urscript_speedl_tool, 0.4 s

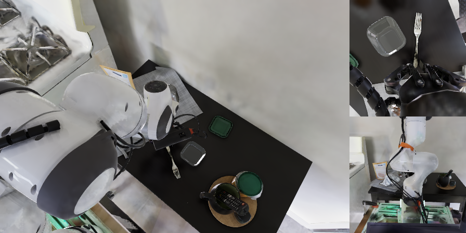R -38 893 324, 7 98 -19, -94 0 -34, 25. Camera 912, 0 89 46, 100 1 0

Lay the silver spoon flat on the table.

speedl(in_tool([-0.019, -0.014, -0.155, 0.02, 0.06, 0.16]), a=5)
rq_move(90)
